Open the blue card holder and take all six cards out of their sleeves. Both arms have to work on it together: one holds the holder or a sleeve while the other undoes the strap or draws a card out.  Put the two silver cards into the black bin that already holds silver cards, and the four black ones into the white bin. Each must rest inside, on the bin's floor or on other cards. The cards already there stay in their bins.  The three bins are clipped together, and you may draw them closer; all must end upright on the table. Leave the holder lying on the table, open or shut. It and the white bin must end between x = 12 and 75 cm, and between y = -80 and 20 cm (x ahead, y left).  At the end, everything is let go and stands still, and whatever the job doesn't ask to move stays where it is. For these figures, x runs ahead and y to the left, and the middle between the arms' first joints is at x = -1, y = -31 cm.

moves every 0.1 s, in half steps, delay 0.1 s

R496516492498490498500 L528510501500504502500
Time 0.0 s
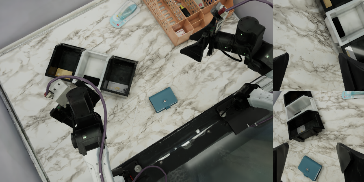C575 R542696343412527539547543577088 L444711295448565556564487575087

R493532486498482496500 L558518505498508502500
R487546477496472496500 L582526506498510504500
R489544481496476496500 L560512503502504504500
R487538479498472498500 L550510498504498506500
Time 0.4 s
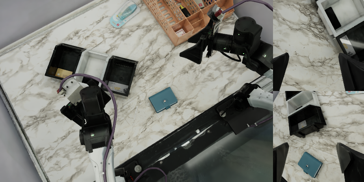C575 R542701341410530532543544579088 L455715297453567558571489570087

R485532477502470500500 L550510496504496506500
R483538475502466500500 L564516499504498508500
R487530479502472500500 L552512498504498506500
R487530479502470502500 L546512498504496506500
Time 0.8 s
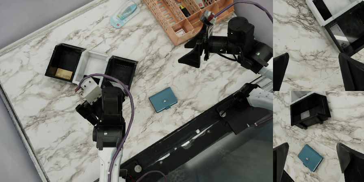C575 R540707338408534520535545582088 L466718298456566561575490565087

R487530477504468502500 L546516498502494506500
R485540475502464502500 L562522501502496508500
R487532477502472502500 L550522500500498506500
R489530477502470502500 L546524498500496508500
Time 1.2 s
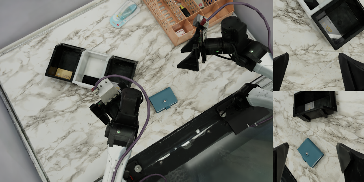C575 R539713336407536508525546585088 L477721298458565563578491562087

R489530475502470502500 L546522498502494508500
R485538473502464502500 L562524501502498510500
R489532477500472502500 L548520502500498508500
R491534476500470502500 L544516504502496508500
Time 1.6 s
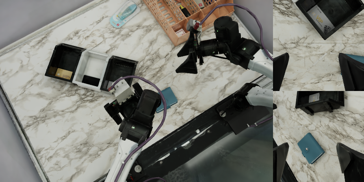C575 R537719333408538496516547587088 L488726298460565564581494558087

R489532471502468504500 L546512506506496506500
R487540469500462502500 L564512509506498508500
R491532472500470502500 L554504510506500506500
R491532472500468502500 L551502514508498506500
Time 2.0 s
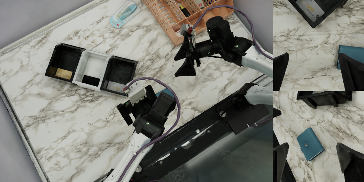C575 R536725332410540485507548588088 L498731298460566563584498555087

R492530466500466504500 L551502516510498504500
R490540461496460502500 L567508517510500506500
R492528464496468502500 L555504515510500504500
R492524464496466502500 L553508516510500504500
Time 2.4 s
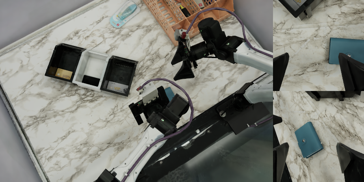C575 R536732330413542474497549587088 L508736298461566564586500551087

R488516463498464506500 L553510518512500505500
R486522463496462504500 L565514521512502505500
R489518467496468504500 L559510521512502503500
R491512468496470504500 L549506522514500501500
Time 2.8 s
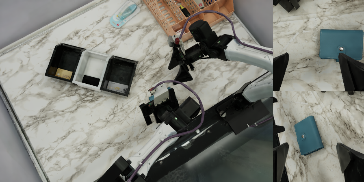C575 R534739327418544463487550586088 L517742298462567564588504548087

R491504472496474506500 L541498524516498499500
R489502471494474506500 L541496526516498499500
R493502472494478506500 L539498524514500501500
R495500474494480506500 L533494522512498501500
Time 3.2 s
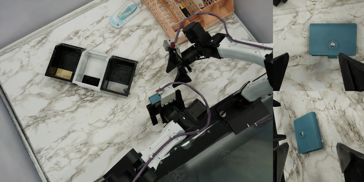C575 R533743325423545455480550584088 L522746299463566565588504546087

R495496476494482506500 L527490521512498501500
R493494478492484506500 L525488521514498501500
R493492478492484504500 L523490519512498501500
R495492476492484504500 L521490517512500501500
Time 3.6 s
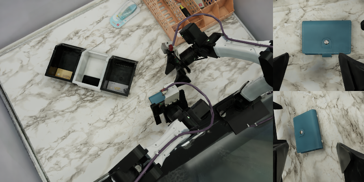C575 R533745324425545452476550583088 L526748299464566565589504546087

R495492476492484504500 L523490519512500501500
R495490478492488506500 L519486519512498501500
R497488480490490506500 L515484517512498501500
R497484482490492506500 L511482517512498501500
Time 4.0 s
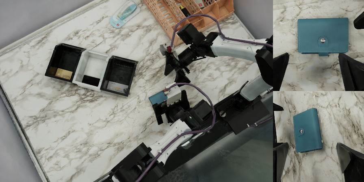C575 R533746324427546449474550583088 L528750300464566566589504545087

R497484482492492506500 L507480516512498501500
R497484482492492506500 L507480516512498501500
R497484482492492506500 L505480514512498503500
R497486484492494504500 L505482514510498502500
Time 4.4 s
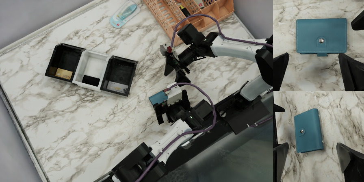C575 R533746323427545448472550582088 L528749300464565567589503545087

R497490488494496502500 L504488510508498500500
R498494494 L500496506
hold
hold
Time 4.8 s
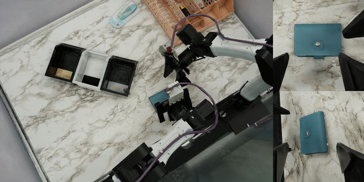C575 R532744321428542445469552580088 L529747302463562569589501546087

L500504498
L500504498
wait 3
L498512506504500502460
L497524516508498504460
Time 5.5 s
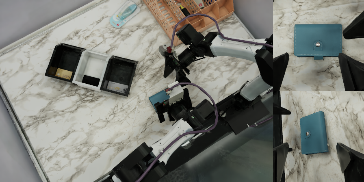C575 R532744321428542445469552579088 L529747302463562569589501546082

L495534522512498509468
L489538522510498510495
L485532517510498510500
L487516513508498506500
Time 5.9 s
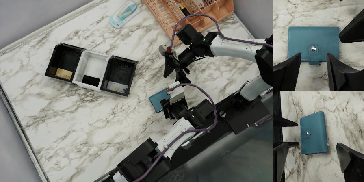C575 R532744321428542445469552579088 L530751305462558572588500547045

L488506507504500506500
L486510501502500506500
L484518499500500508500
L482524497498500508500
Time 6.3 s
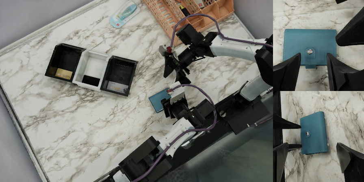C575 R532744321428542445469552579088 L531752307462556574588498547045

L482530497496500508500
L482524495496500508500
L484522495498502506500
L484524495498502506500
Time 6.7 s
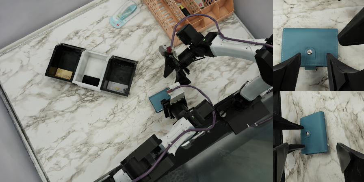C575 R532744321428542445469552579088 L531755307461555574588499547045

L482520495498502506500
L484514497498502506500
L486510497496500506500
L486510495496500506500
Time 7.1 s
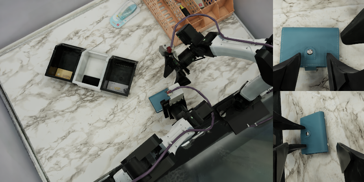C575 R532744321428542445469552579088 L530756307462555574588498547045

L484510495496500506500
L484510495496500506500
L484510495496500506500
L486510495496500506500
L486510495496500506500
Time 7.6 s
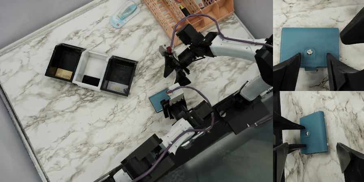C575 R532744321428542445470552580088 L530756307462555574588499547045

L486510495496500506500
L486510495496500504500
L488510493496498504500
L488510493496498504500
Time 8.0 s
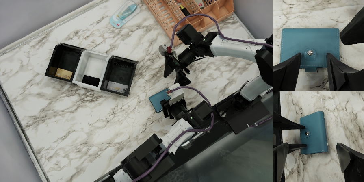C575 R532744321428542445470552580088 L530756307462554575589499546045

L488508493494498504500
L488508493494498504500
L488508493494498504500
L490508494494498502500
L490508494
L492508496
L492508496
L492508496
L492508496
L492508496
L492508496
L492508496
L492508496
L492508496
L492508496496500502465
L492508496496500502466
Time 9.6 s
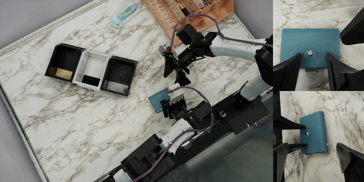C575 R532744321428542445470552580088 L530756307461554575589499546040

L496508496496500502475
L504504494496502500492
L506502494496502498492
L506502494496502498492
L504502494
L506502494
L506502494
L504502494
L504502494
L504502494
L504502496
L504502496
L504502496
L504502496
L502500496
L502500496
L502502496
L502500496
L502500496
L502500496
L502500496
L502500498
hold
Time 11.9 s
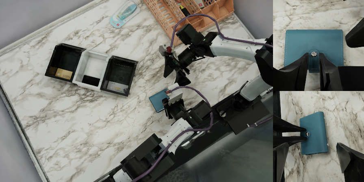C575 R532744321428542445470552580088 L529756307460554574588500547019

hold
R511516488500498500460
R521532477500498500460 L502498498
R526546463500498500460
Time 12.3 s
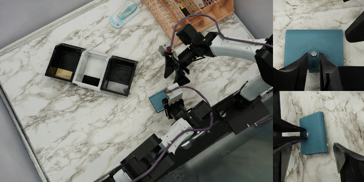C575 R532744321428542445469552580063 L529756307460554574588500547019

R530554451498498500460
R510536448500498502460
R494520452504498504471
R484504463506498506492
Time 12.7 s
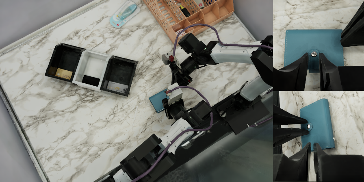C575 R537753314430542443470555578004 L529756306460555574588500547019

R487506477506502506500
R492512490504504504500
R498520492
R500516492
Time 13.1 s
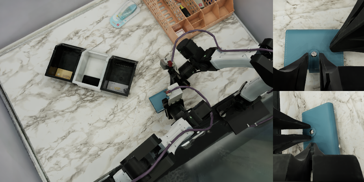C575 R534754311429541444469553579000 L529756306460555574588500547019

R500518490
R505524488
R507530486
R507530484
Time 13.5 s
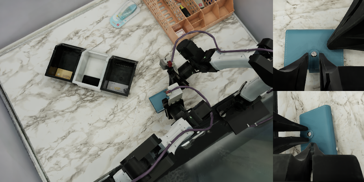C575 R533755312427541445468552579000 L529756306460555574588501547019

R507524486
R507516488
R509516488
R511516488
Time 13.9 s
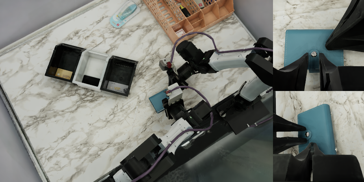C575 R533756311427540445468552579000 L529756306460555574588501547019

R511516486
R511516486
R511516486
R513516489
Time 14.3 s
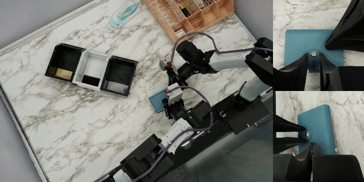C575 R533756311427540445468552579000 L529756306460555574588501547019

R513516489500498494500
R513516489500498494500
R513516489500498494500
R513516489500498492500
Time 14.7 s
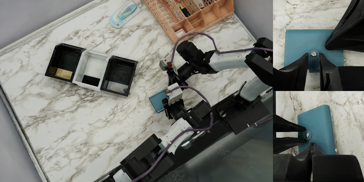C575 R533756311427539445468551580000 L529756306460555574588501547019

R513516489500498492500
R513520489500498492500 L500496500502498500506
R513524489500498492500 L502494498
R513524489500498492500 L502488498506498502500
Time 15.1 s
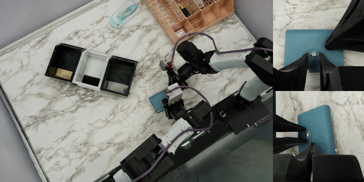C575 R533756311426539445468551580000 L529756306460555574588501547019

R513524489500498492500 L500482500508498502500
R512524491500500492500 L502482500510498502500
R512524491500500490500 L502476500514498505500
R512524491500500490500 L504470498516498507500
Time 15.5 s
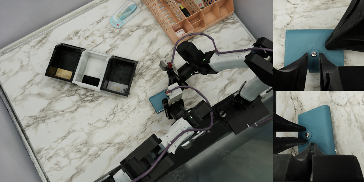C575 R533756311426538444466551579000 L529756306460555573588501547019

R512524493498500490500 L504470498516498507500
R514524495499500488500 L506466500518498505500
R514524497501502488500 L508462504522498503500
R514522499501504488500 L508462508522496501500
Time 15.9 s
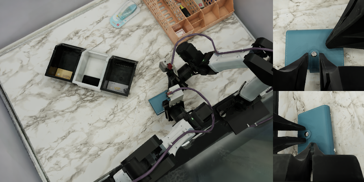C575 R532756310427537442464551578000 L528756304459555573589505546019

R514522501503504488500 L508462510522496501500
R514522503503504488500 L507464512522496499500
R514522503503504488500 L507464514522496499500
R514522505503504488500 L507464514522496499500
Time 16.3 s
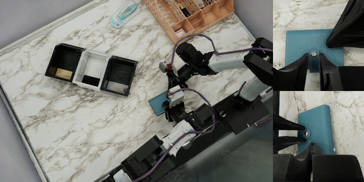C575 R532756309428537442464552578000 L528756303459554573589505546019

R512522505502504490500 L507464514522496499500
R512520505502504490500 L507464516522496499500
R510520506502504490500 L505466516520496499500
R510520506502506490500 L505468518518496499500
R510520506502506490500 L503470518516496497500
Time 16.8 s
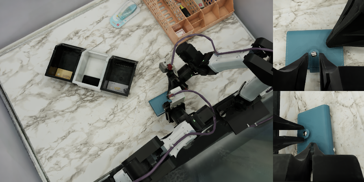C575 R533756309428537442464552578000 L529755303458552574588505546019

R510520506502506490500 L503472518514496497500
R510520506502506490500 L501476518512498499500
R510520506502506490500 L501476518512498499500
R510520506502506490500 L501478516512498497500
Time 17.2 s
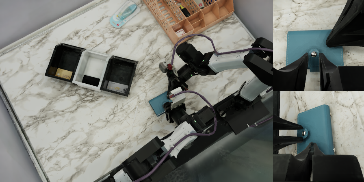C575 R533756309428537442464552578000 L529755303458551575588505546019

R510520506502506490500 L501478516512498497500
R512520507502506490500 L501480516510498496500
R512522507502506490500 L503482516510498496500
R512522505503506488500 L505488514510498496500
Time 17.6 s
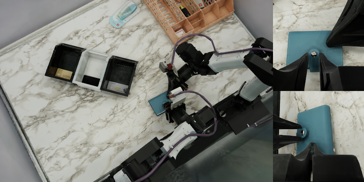C575 R532756309427536442463551578000 L528753303458550575588505546019

R514524503503506488500 L507492512508498496500
R514524503503504486500 L509496512506498494500
R514526503503504486500 L510498510506498492500
R514526503503506486500 L510498510504498492500
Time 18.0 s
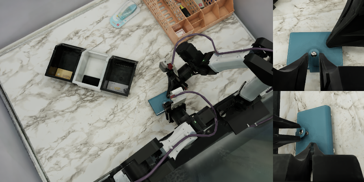C575 R532755309427536442463551578000 L528752303457548576589506546019

R514526503503506486500 L510498510504498492500
R514526503503504486500 L510498510504498492500
R514526503503506486500 L510498510504498492500
R514526503503506486500 L510498510504498492500
R514526503503506486500 L510498510504498492500
R514526503503504486500 L510498510504498492500
R514526503503504486500 L508496504508498494508
R514526503503506486500 L506492496510498494500
R514526503503506486500 L509490488512498497500
R514526503501504486500 L509492480512498497500
R516528501501504486500 L513500475510496494500
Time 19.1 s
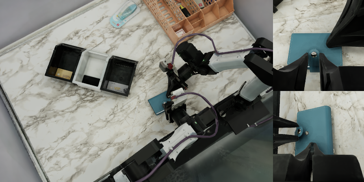C575 R532756310427537443463550578000 L528749303456544579588505547019

R514520497499502488500 L514522465496498494500
R514520497499502488500 L506556452480502501500
R514520497499502488500 L493576444468502509500
R514520497499502488500 L487586441463504512500
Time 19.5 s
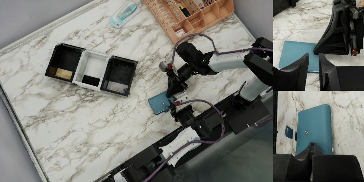C575 R532756310427537443464550579000 L533740305457532585587489548018

R514520497499502488500 L487588439461504514500
R514520497499502488500 L487592439459504516514
R514520497499502488500 L483594443459504518528
R514520497499502488500 L480594449457502518525
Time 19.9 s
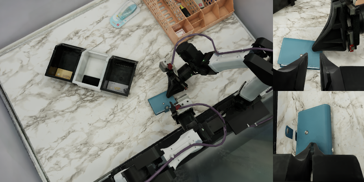C575 R532756310427537443464550579000 L535739303459531586587486547028

R514520497499502488500 L476596453457502520511
R514520497499502488500 L476596453457502520500
R514520497499502488500 L474596453457502520500
R514520497499502488500 L474594453457504520500
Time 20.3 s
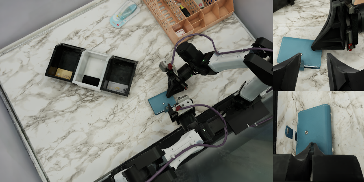C575 R532756310427537443464550579000 L535740302458531586587485548045

R514520497499502488500 L478590455457504518500
R514520497499502488500 L480576457461504512500
R514520497499502488500 L484562461466502506500
R514520497499502488500 L489546469472502503500
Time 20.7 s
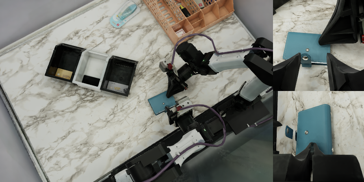C575 R532756310427537443464550579000 L533746300456534583588497548045

R514520497499502488500 L499532480480500497500
R514520497499502488500 L503522486486500495500
R514520497499502488500 L504514492490500496500
R514520497499502488500 L504508496494500496500
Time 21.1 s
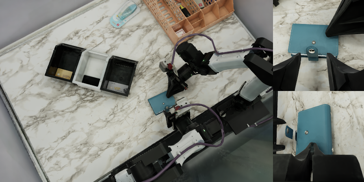C575 R532756310427537443464550579000 L532750297456541580588501548045

R514520497499502488500 L504504498
R514520497499502488500
R514520497499502488500
R514520497499502488500 L500496504
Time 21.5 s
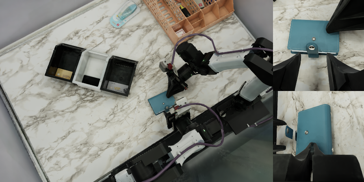C575 R532756310427537443464550579000 L532751296456543579588501548045

R514520499499502488500 L500496502
R514520497499502488500 L500496502
R514520497499502488500 L500496502
R514520497499502488500
R514520497499502488500
R514520497499502488500
R508506498499502488500
R502492498499502488500
R502474498499502488500
R504454498498502490500
R504454498498502494500
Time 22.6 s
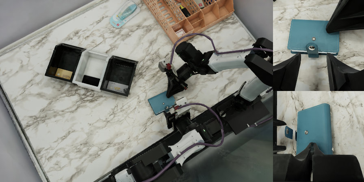C575 R533756310428541444467551579000 L532751296456543579588501548045

R498456498
R486456499498498510500 L504510490502504500500
R480454501497496514500 L509522478504506502500
R479450531499498516500 L507534474504508502500
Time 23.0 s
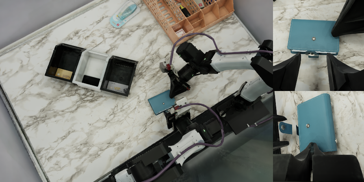C575 R535756310430547446474554580000 L532752296457543579588502547045

R477448561501500516500 L507540480504506502500
R475448569503502518500 L502534492
R478456579501502518500 L500526506
R487464565497498516500 L500522510504500496500
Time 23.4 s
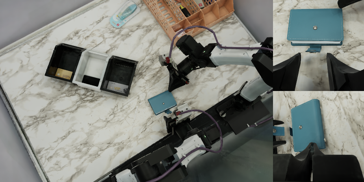C575 R534753317429548449476551582000 L533757292458542581590505544045

R487464563497498516500 L497520512504500496500
R486460543497496518500 L498516510
R484458533497496520500 L500512508
R483458527495496520500 L498508506
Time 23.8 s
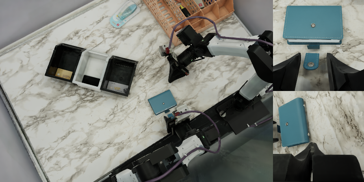C575 R534754326429551452479551584000 L533759292460542581590502544045

R480458533495496522500 L496506506
R478458535495498522500 L494504506
R479458531495498522500 L494504506
R479458525495498522500 L494504504
